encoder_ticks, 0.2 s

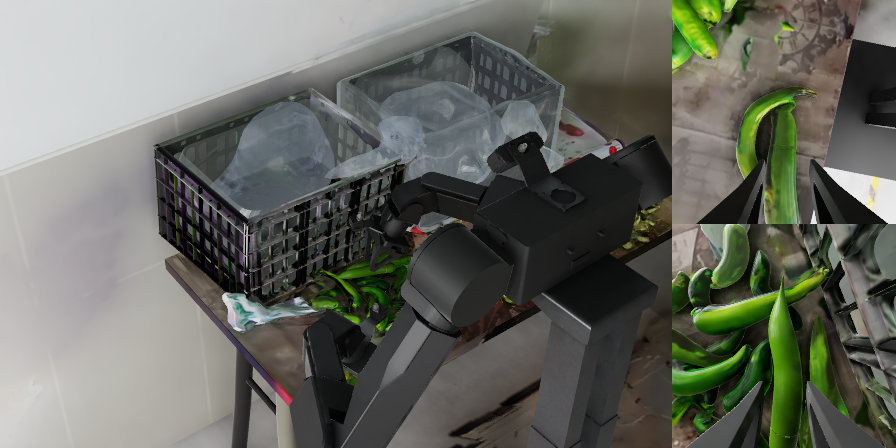R joints -40 11 33 -50 -19 53 50, 522 -65 52, 16 44 -88, 94 -34 0, 32. L joints 7 -31 -29 96 28 -51 -61, 292 142 43, 8 -42 -90, -98 -20 1, 33. Camera -803 1049 1552, 62 -47 -63, -61 -79 0
1590,2174,2421,1479,1833,2648,2616,32,2128,1690,1722,3142,2366,1467,1359,33

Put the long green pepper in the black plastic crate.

1587,2167,2426,1499,1850,2641,2593,32,2132,1698,1717,3122,2347,1465,1374,34
